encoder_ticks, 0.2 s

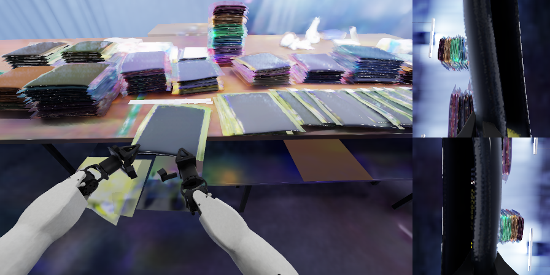R joints -14 -5 46 99 84 -29 16, 607 159 23, 95 33 0, 0 0 100, 10. L joints 1 56 -13 -97 -38 -25 -6, 631 342 25, 79 -61 -1, -1 1 -100, 5. Torso joints -374. Base. Head 0 44. Camera 158 56 513, 73 1 -68, 0 -100 -2
1885,1987,2575,3171,3001,1721,2230,10,2056,2689,1904,949,1614,1767,1974,5,-374,0,0,2048,2048,2546

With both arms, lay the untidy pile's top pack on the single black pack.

1884,1987,2574,3175,3003,1721,2236,22,2056,2692,1906,946,1620,1767,1978,19,-374,0,0,2048,2048,2546
